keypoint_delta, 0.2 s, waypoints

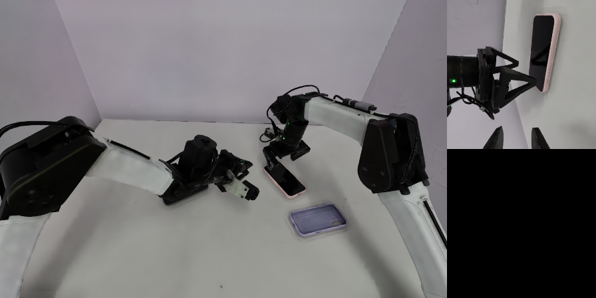R 206 549 569, -4 99 13, -90 3 -44, 94. L 73 488 478, 81 35 48, -29 94 -19, 26. Camera 594, 1 66 76, 100 -1 0

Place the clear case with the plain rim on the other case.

R493501501496501506492497495 L505490504509486499504493494
